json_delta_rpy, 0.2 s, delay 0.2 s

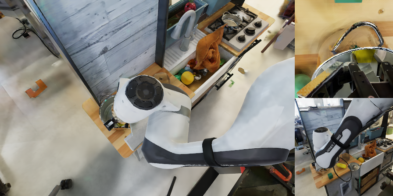R 730 365 35, 34 11 -93, -5 99 10, 30. Camera 508 423 616, 33 -30 -90, -67 -74 0

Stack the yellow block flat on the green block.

{"arm": {"position": {"x": 0.5, "y": -0.9, "z": 14.2}, "grip": 0.00}}
